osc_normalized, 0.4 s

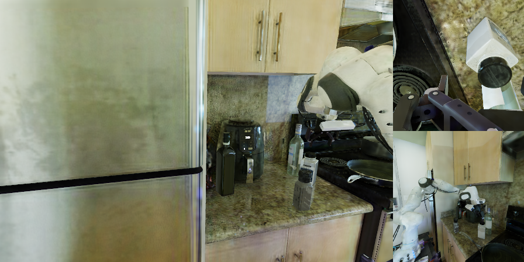R 568 -315 218, 21 -18 -96, 44 89 -7, 88. Camera -167 661 530, 91 -36 -22, -37 -93 0

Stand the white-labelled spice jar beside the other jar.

[0.050, 0.059, 0.030, 0.032, -0.065, 0.022, -0.99]
